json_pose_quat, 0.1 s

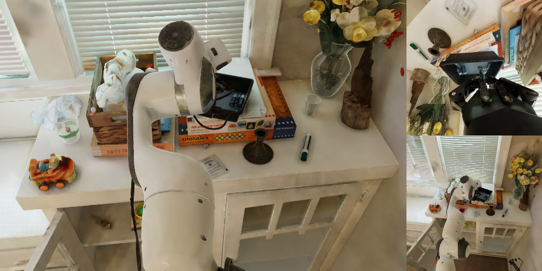R 809 -273 579, 47 -35 -81, 63 78 3, 13. Camera 84 -11 1170, 67 -23 -71, -33 -94 0
{"arm": {"position": [0.809, -0.273, 0.579], "rotation": [0.296, 0.320, 0.895, -0.089], "gripper": 0.013}}

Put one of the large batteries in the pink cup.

{"arm": {"position": [0.808, -0.276, 0.579], "rotation": [0.297, 0.320, 0.896, -0.088], "gripper": 0.000}}
